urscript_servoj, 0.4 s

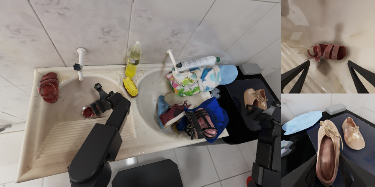R joints -4 30 -26 -94 -23 -9 55, 413 -577 53, 70 -44 -56, -53 -85 0, 54. L joints 61 -19 -80 50 76 67 -47, 607 289 -52, 30 43 -85, 55 -81 -22, 99. Camera 337 240 638, 39 -25 -89, -21 -96 18
servoj([-0.0780, 0.5235, -0.4606, -1.6390, -0.4001, -0.1561, 0.9545]) # right
rq_move(116) # right
servoj([1.0668, -0.3383, -1.3882, 0.8792, 1.3303, 1.1670, -0.8123]) # left
rq_move(1) # left

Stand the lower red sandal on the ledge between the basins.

servoj([-0.0779, 0.5199, -0.4461, -1.6346, -0.3997, -0.1463, 0.9492]) # right
rq_move(220) # right
servoj([1.0665, -0.3408, -1.3934, 0.8741, 1.3325, 1.1624, -0.8223]) # left
rq_move(0) # left
